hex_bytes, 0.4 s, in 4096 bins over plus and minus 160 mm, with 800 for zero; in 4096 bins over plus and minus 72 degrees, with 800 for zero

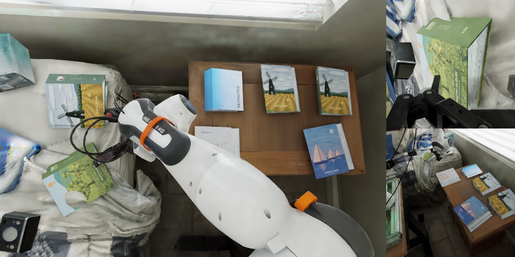R -208 842 30, -74 54 -40, 44 84 33, 85. Camera 876, 8 98 16, 100 -8 0

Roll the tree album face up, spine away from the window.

8087EF81B8007FA7FA088
